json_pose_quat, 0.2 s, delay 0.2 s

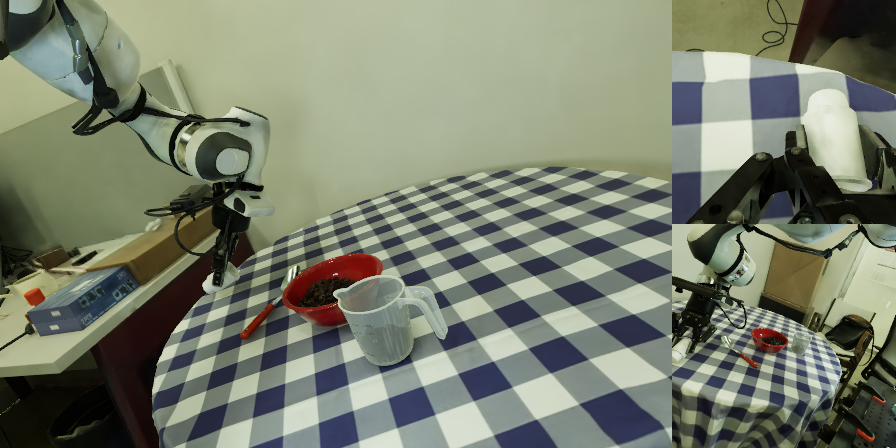R 626 313 40, -29 48 -83, 84 54 1, 41. Camera 119 -386 329, 77 56 -31, 47 -82 -32
{"arm": {"position": [0.626, 0.313, 0.040], "rotation": [0.253, -0.459, -0.839, -0.145], "gripper": 0.041}}

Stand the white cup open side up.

{"arm": {"position": [0.610, 0.308, 0.054], "rotation": [0.094, -0.474, -0.874, -0.047], "gripper": 0.001}}
